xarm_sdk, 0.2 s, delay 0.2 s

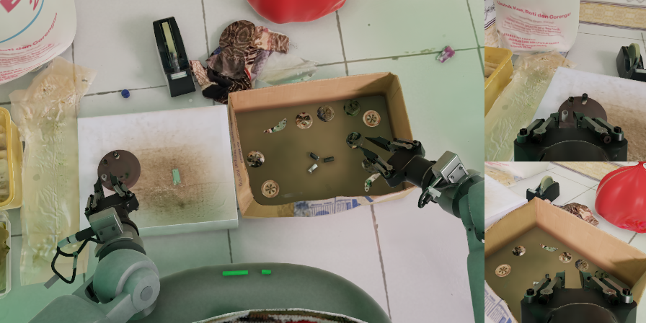R 445 -214 148, 54 53 -65, 74 -67 7, 22. L 372 280 136, 69 31 -65, 41 -91 0, 21. Camera 114 15 1253, 26 1 -97, 2 -100 0
right.set_servo_cartesian([445.3, -213.8, 148.4, 173.9, -48.9, 52.5])
right.set_gripper_position(191)
left.set_servo_cartesian([372.1, 280.3, 136.0, -179.7, -49.1, 23.7])
left.set_gripper_position(182)

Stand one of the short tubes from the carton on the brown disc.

right.set_servo_cartesian([450.0, -198.4, 109.7, 172.4, -44.4, 67.0])
right.set_gripper_position(186)
left.set_servo_cartesian([380.0, 287.6, 180.7, -171.5, -50.0, 22.6])
left.set_gripper_position(222)
